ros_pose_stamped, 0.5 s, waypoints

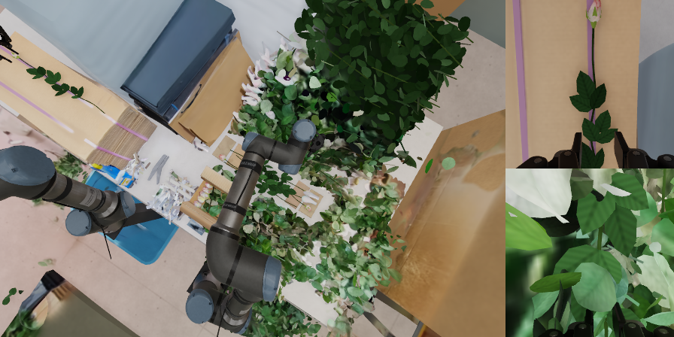R 841 -269 163, 27 1 -96, -96 4 -27, 21. L 435 748 433, 0 3 -100, 100 -2 0, 34. Camera 485 -245 1186, 10 6 -99, 54 -84 0
right_pose: {position: {x: 0.8413, y: -0.2687, z: 0.1633}, orientation: {x: -0.686, y: 0.715, z: -0.089, w: 0.101}}
right_gripper: {position: 0.0207}
left_pose: {position: {x: 0.4349, y: 0.7478, z: 0.4332}, orientation: {x: -0.712, y: -0.702, z: -0.012, w: 0.009}}
left_gripper: {position: 0.0340}

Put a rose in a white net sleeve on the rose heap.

right_pose: {position: {x: 0.8528, y: -0.2709, z: 0.1363}, orientation: {x: -0.685, y: 0.715, z: -0.093, w: 0.107}}
right_gripper: {position: 0.0322}
left_pose: {position: {x: 0.4351, y: 0.7478, z: 0.4328}, orientation: {x: -0.713, y: -0.701, z: -0.010, w: 0.009}}
left_gripper: {position: 0.0342}
